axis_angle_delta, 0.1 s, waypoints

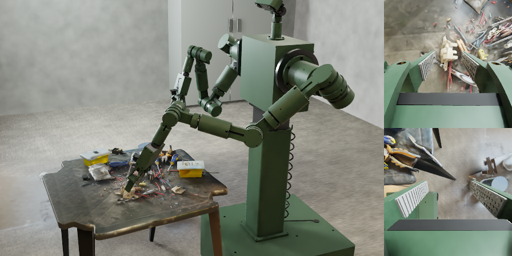R 323 -433 125, 31 1 -95, 3 -100 0, 85. L 669 122 51, 36 -35 -87, -70 -71 0, 55. Camera 992 1674 860, -32 -88 -34, -94 34 0

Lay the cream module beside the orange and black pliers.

left position: 0.5 -0.4 -1.1; rotation: 0.56 -0.20 -0.80 0.3; gripper: 5.7
